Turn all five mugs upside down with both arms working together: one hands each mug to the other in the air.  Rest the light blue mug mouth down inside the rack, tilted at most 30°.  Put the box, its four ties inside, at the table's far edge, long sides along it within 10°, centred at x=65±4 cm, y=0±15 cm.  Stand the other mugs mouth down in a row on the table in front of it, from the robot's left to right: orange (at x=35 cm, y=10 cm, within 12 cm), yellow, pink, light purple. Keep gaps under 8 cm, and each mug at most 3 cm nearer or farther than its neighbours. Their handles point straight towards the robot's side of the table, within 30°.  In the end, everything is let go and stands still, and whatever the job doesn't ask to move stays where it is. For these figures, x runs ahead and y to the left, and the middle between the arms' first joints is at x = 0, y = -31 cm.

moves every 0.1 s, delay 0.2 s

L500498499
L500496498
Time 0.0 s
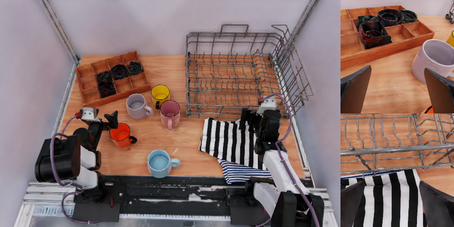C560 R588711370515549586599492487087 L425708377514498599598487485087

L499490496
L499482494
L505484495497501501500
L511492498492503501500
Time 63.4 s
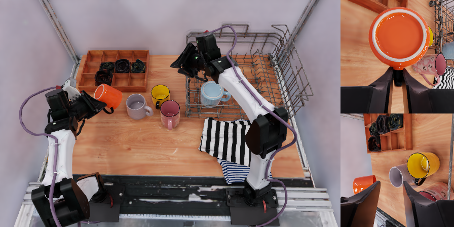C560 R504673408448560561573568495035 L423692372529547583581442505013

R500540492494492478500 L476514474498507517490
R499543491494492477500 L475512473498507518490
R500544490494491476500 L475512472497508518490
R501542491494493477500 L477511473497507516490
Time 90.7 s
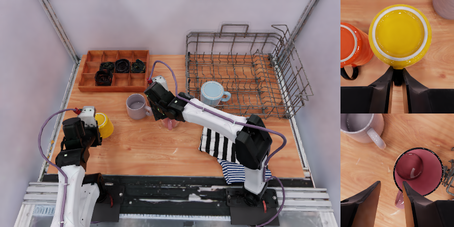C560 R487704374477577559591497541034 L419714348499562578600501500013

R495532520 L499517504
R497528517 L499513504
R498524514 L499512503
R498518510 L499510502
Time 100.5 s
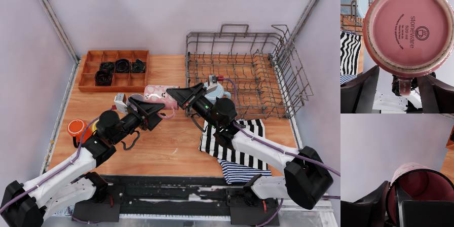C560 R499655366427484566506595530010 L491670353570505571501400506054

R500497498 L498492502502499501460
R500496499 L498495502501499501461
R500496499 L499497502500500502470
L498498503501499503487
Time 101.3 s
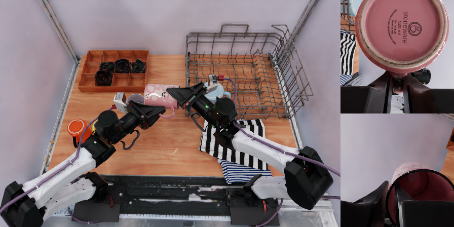C560 R499654366427482566505595531010 L491667353571503570498400505015

R499503499 L499502502
R499504500 L499503502
R500504500 L499503502
R500504500 L499503502
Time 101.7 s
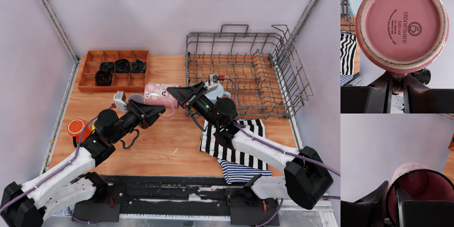C560 R500653366427481566504595531010 L491667353571503570500400505015

R499504500 L499503501
R499504500 L499503501
R500504500 L499503501
R500504500 L499503502
R499504500 L499502501
R499504500 L500503501
R499504500 L499502501
R500504500 L499503501
R499504500 L499502501
R500504500499500499526 L500502501
R499504500499500499526 L500502501
R500503500499500499523
L501491499500501495490
L501489498500502494490
L501489498500502494490
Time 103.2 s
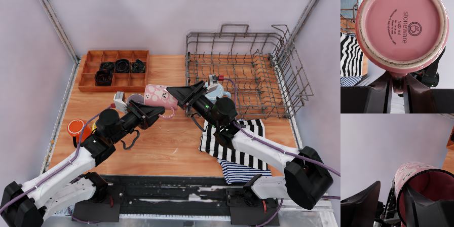C560 R499654366427483566505595530035 L490670354569508572507400504015

L502489498500502494490
L501489498500501494490
L501489499501501495490
R505500498 L501490499501501495490
R509501496 L501490499502501496490
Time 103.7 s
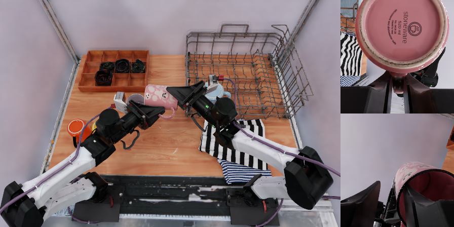C560 R500654366427483566505595530035 L490670354570508571504400506015

R519504490 L496491499503500497490
R528511485 L490494500
R536517485499501495500 L481499502501499501490
R537520488499502491500 L473502502501498503490
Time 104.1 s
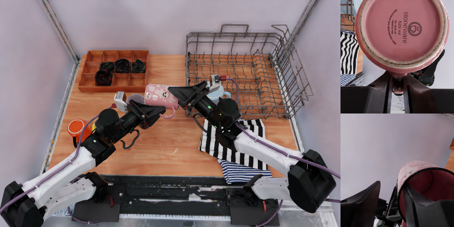C560 R504651363428479566503595533035 L491668353571505570502400505015

R520521502499503483500 L478512499501498510490
R503530515497504474500 L487521496502499517490
R485543530493504465500 L496524491503502523490
R478547537492504462500 L498525491504502527490
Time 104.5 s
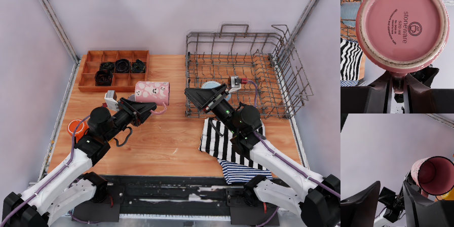C560 R515643359430473566505591542036 L482671357565510575506400507015

R476551539491503460500 L495522492506501528490
R475555538491502459500 L493515493508501529490
R473560537491500459500 L489509495510501528490
R473563535491499459500 L487507496510501528490
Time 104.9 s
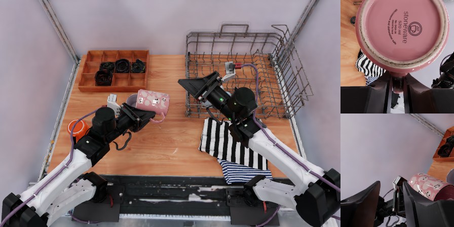C560 R508642369428491569530585543036 L480683355561529574533406511015

R471568532491498459500 L484507497509501529490
R470571531491497459500 L482508496508502529490
R471573529491497460500 L481508496507502529490
R473576528492497461500 L479508497506502528490
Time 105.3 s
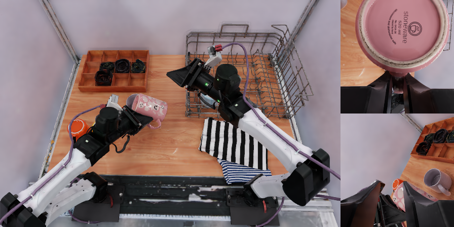C560 R498647379427511567552573545036 L475689354551542574557418508015

R483570519492498467500 L484504498506502522490
R485570516493498468500 L484503498505502521490
R485570516493498468500 L483503499505502522490
R486562515494498471500 L485500499504502519490
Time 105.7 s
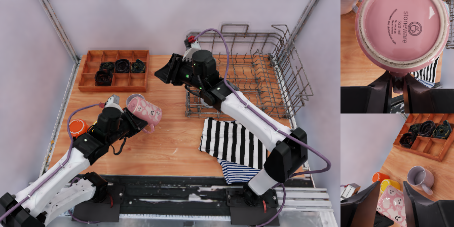C560 R489657386429529564566558547036 L469694353541552575574433506015

R485569514494497470500 L483499499504502520490
R487576512494497468500 L481500499504502521490
R489570511494498471500 L483498499504502520490
R488573509495497470500 L481499499503502521490
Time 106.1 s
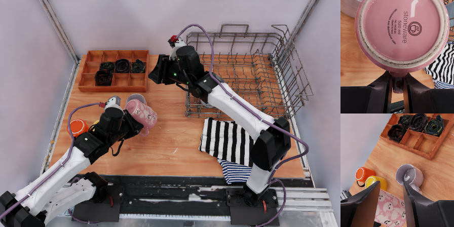C560 R482664392433541562574544550036 L464698352532559574585448505015

R489576507495497468500 L479499498503502522490
R492570506496497470500 L480498499503502520490
R493573505496497469500 L478498498503502522490
R495577503497497468500 L476499498502503523490
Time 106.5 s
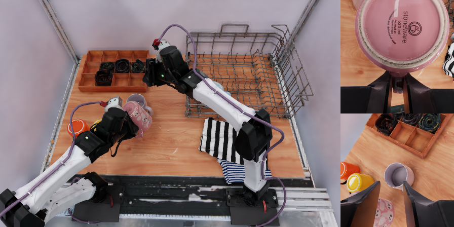C560 R474674396439550561579529554036 L459700351522564574593464504015

R498571502497498470500 L478497498502503521490
R499573500497497469500 L477496498502503522490
R501571498497497470500 L477496497501502522490
R503567498498497471500 L478496498501502521490
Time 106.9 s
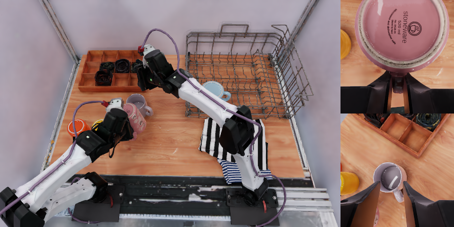C560 R468685398446559560580513558035 L453702351513568573598480501015

R507560496497498475500 L482494498502501517490
R510556496496499478500 L486499499502501512490
R512550498496500481500 L489502499502501509490
R511547499496501483500 L492506499502500507490
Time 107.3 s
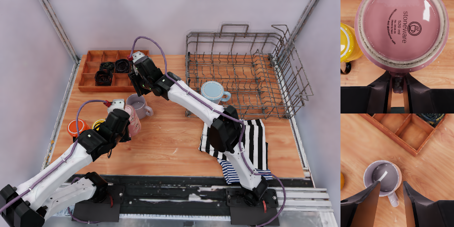C560 R464694398453564560579500561035 L450703350505569572600494500015

R510547498496501484500 L492509499502500507490
R510547496495500484500 L492510499502499506490
R509546495495500485500 L494508500503500505490
R509545495495500485500 L495506501503500504490
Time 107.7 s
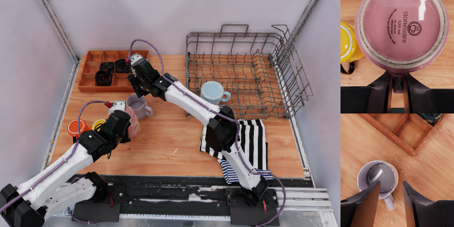C560 R464698400456565562579496561035 L449706349503570571600497499015

R509544495495500486500 L496506502503500504490
R510543495495500486500 L496504502503500504490
R511540494494500487500 L496501502503500504490
R511538494494501487500 L495499501503500504490
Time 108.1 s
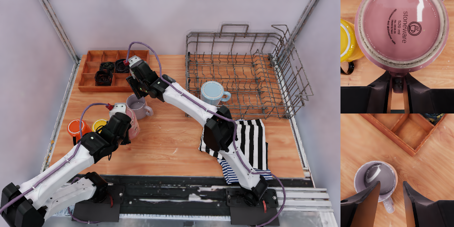C560 R463700400457566562579494561035 L449709349503570571600497499015

R511535494495501488500 L495498501503500504490
R512536493494501488500 L495499501503499504490
R512538492494501487500 L495499500503499504490
R512538492494501487500 L495499500502499503490
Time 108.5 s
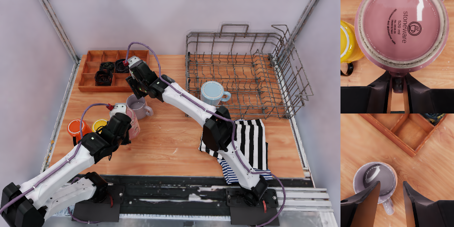C560 R463700401457566562579493561035 L448709350502570572600498499015

R511535492494500488500 L497498500
R510526493495500491500 L497498500
R507512496497500495500 L498498500
R504500499
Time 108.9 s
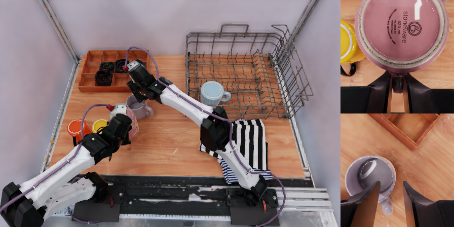C560 R465710399464572559578489562035 L448709350501569573600500499015

R502497500
R501496501
R500496501
R500496501
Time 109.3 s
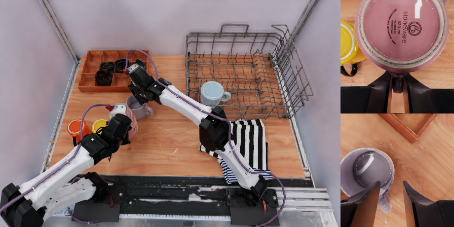C560 R466711399466574558578487562035 L447709350500568573600500499015

R500496501
R500496501
R500496501
R500496501
R499496500
R496501505 L498515499504500500490
R494506510 L496528499508500500490
R491515515 L496533499507500500490
R488526517 L499526503506500500490
R490539517 L504510510507500498490
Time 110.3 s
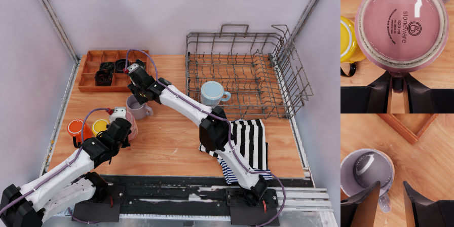C560 R464709400464572559578488562035 L445718347499568574600502499015

R493543517 L507505513508500496490
R494534516 L505505510506500497490
R495523515 L503507507504499499490
R494513512 L503504507503499499490
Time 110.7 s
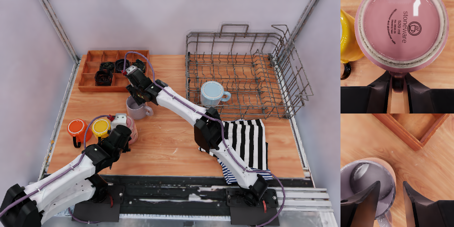C560 R462719403466574558578487562035 L446722348501565576600501498015

R495510509 L502503506
R496510506 L501503504
R498511505 L500504503
R498512504499499501493 L500504502
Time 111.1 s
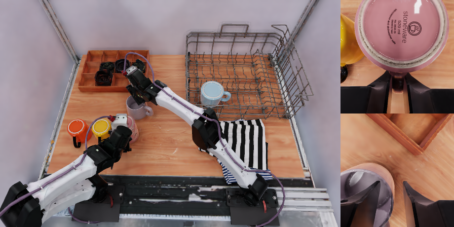C560 R461720405466573559578487561035 L446722349501564577600500498015

R498511504499499501493 L500504502
R499511503499499500484 L500504501
R500511502499499500489 L500504501
R501510501499500499474 L499504501501500500533
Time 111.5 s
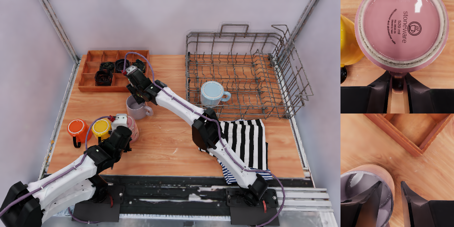C560 R461720406465572560578487561026 L446723349501563577600500498015

R501506501499500500481 L499503501500500500533
R502505501499501499489 L499503499500500501529
R502504500499501500492 L498508495497501502500
R503500498499501500492 L496510492495501503500
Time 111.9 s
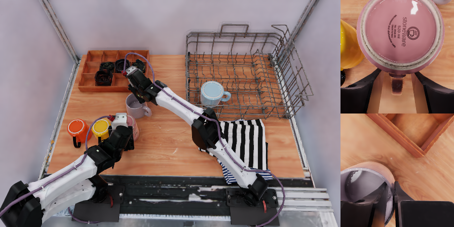C560 R461721405464573559577488562009 L447721351502559580600498499046

R504496496499501500492 L496510492495501503500
R508485492 L497505491495501503500
R512475488498502501492 L497501489496501503500
R517468487494505505492 L498490486497501502500
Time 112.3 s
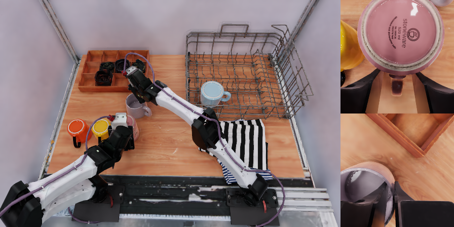C560 R461721405464572559577488562009 L447722351501560580600499500046

R520461488491508511492 L500478485
R521455491489512517492 L500466483
R521449493489514522492 L500458483
R516442494489515526492 L498457480500497498518
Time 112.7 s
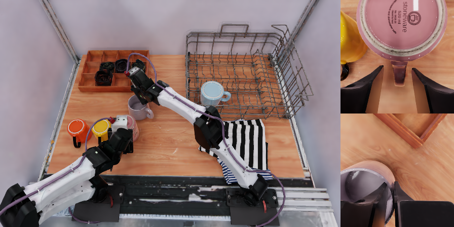C560 R466721402466577555580493559008 L447719347502562578600501496046

R509435494491515530492 L495459479499496498518
R502429494493514533493 L495459480499495494518
R498425493494513534493 L496458482500494491506
R491428496498509529493 L495470487500494492500
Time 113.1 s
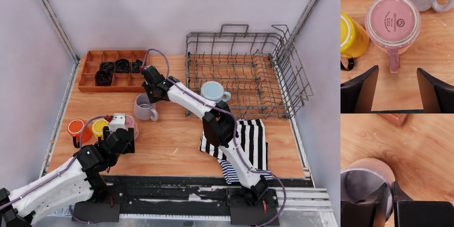C560 R476719400466581548589512544007 L449706342505560580600498495065

R490427497498509530493 L499472491501495489500
R492428496497510531493 L503473493501494486500
R497428490494511533493 L511466496503495480500
R500424490493511535493 L519459499504495474500
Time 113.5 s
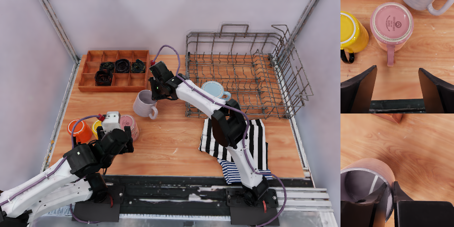C560 R479713398458579545590530532007 L449699339508559580599489499068

R495426495498508530493 L513469500503495480500
R493423494499508531493 L517469502503496478500
R493424492498508532493 L523467504503497475500
R498425486495508534493 L529461507504498470500
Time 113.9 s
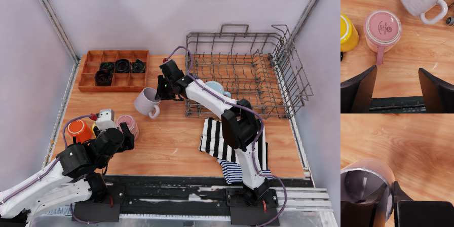C560 R483707396451576543587547517007 L452692339514555583596472502068

R502422485493508535493 L533456508505498466500
R498426492498506531493 L527462506504499473500
R499425492498506531493 L527461508505499472500
R499426489497506532493 L529458509505500471500
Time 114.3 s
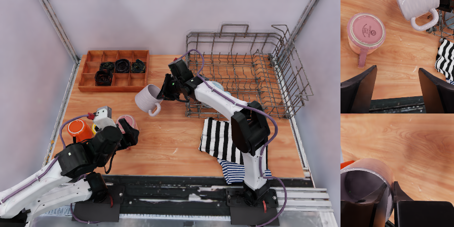C560 R488700393442570541577564500007 L459686341524547585587451504068

R505428484494506534493 L532455512505500467500
R510426483493506535493 L534454514505500466500
R504429489498504530493 L526462511505500473500
R505429489498504531493 L528466511504501473500
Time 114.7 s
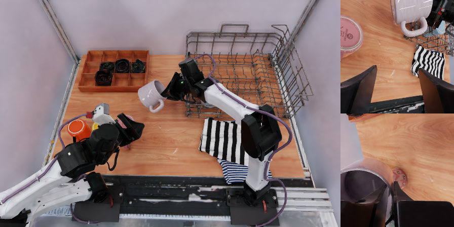C560 R494695389435564540564575483007 L466678344532537587572431502068

R506431487498504531493 L529468512504502472500
R514435481494504533493 L532471516504501469500
R520434481493505534493 L533473517503501467500
R519433483495504533493 L533474517503502466500
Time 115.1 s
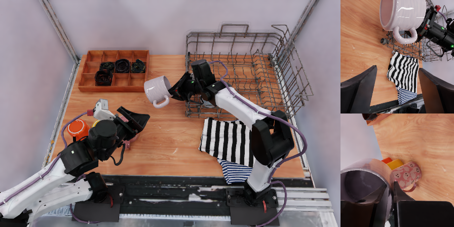C560 R498691387429558541550582471007 L472673347537527589558419501068

R516435483497503532493 L530471516503502464500
R506440486501499526493 L525466514505502464500
R498447488504497520493 L520461512506503465500
R493451491507495515493 L515462508506503471500
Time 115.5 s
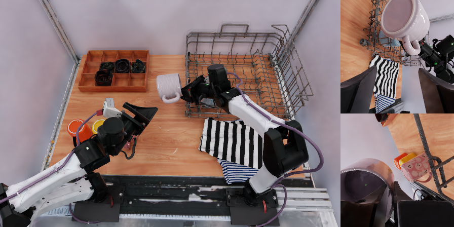C560 R507685384423548543528585456007 L482672354541516590533406502068

R493456491508495513493 L514467507505503478500
R493458491509495511493 L513473504505503483500
R494459492509495510493 L513479504504503487500
R495462493509496509493 L512482503503504490500
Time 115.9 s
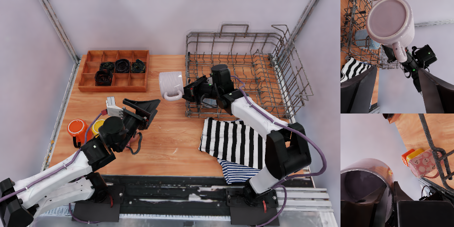C560 R506683384421545542525586455007 L485668357543506590517401499068

R496470495508496507493 L511484503503504491500
R497482498505498504493 L511485502503504492500
R498494501 L510484502503503492500
R499502503 L507484501502503493500
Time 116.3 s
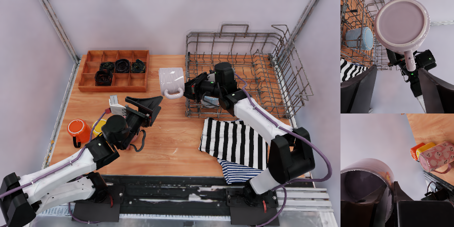C560 R505673381416534542519591463007 L488667359543503590512401498068

R499504504 L505485499502503494500
R500504504 L504485498502503494500
R500503504 L504485498502503495500
R500503504 L504485498502503495500
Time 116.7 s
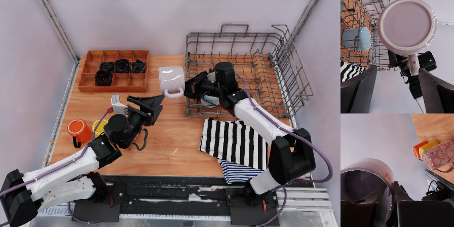C560 R505673381416534542518591463007 L489666359543502590510401497068

R500503504 L504486498502503495500
R500504504 L503487498502503496500
R501506503 L503488499502502497500
R500507502 L501490500502501498500
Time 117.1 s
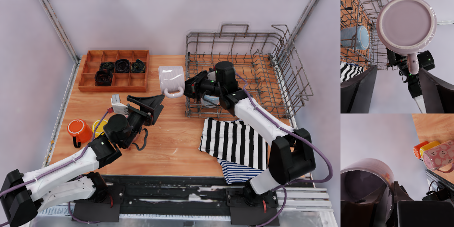C560 R505671381415533542518592464007 L489665359545501589508400497068

R501507502 L501492500
R501505501 L500496500
R501503500
hold
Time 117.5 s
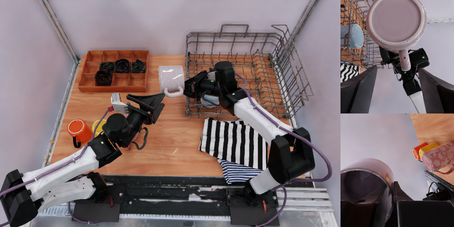C560 R505673382416535542519591462007 L490663359546498589505400495068

hold
hold
L501506499493504499500
L503511497487508498500
L501510498483510497500
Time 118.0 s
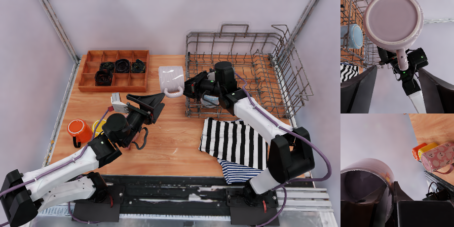C560 R505673382417535542519590462007 L490662359546498589505400495068

L500509498483510496500
L499508497483510496500
L499506496484509496500
L494499501487505495500
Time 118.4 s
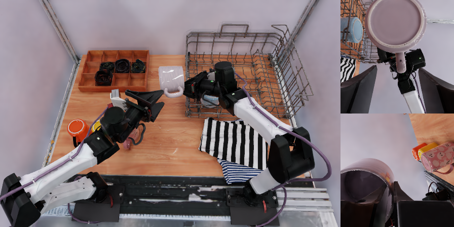C560 R505673382417535542519590462007 L489662360552506585500400507068

L489491507491501494500
L498494507494500496500
L509500505496501498500
L520507503496503500500
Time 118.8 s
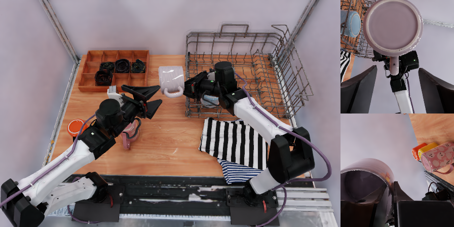C560 R505673382417535542519590462007 L486657363553509584493401514068

L524510504496503501500
L521504506
L518498508
L511495506
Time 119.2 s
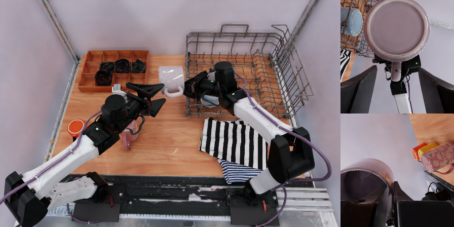C560 R505673382417535542519590462007 L492661365556514582496402520068

L509495506
L508496505
L508496505
L508498505500500499500
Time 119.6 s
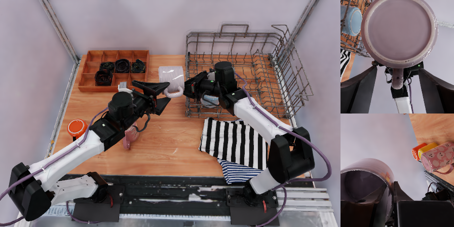C560 R505673382417535542519590462007 L495661367556514582496402520068

L507498505
L505497504
L504499503500499499494
L503500503500499500494
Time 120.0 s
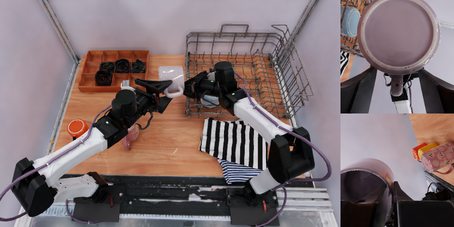C560 R505673382417535542519590462007 L498661369556514582496402520068

L502499502500499499485
L501498500500499499489
L500498498501499499479
L499497498501499499485
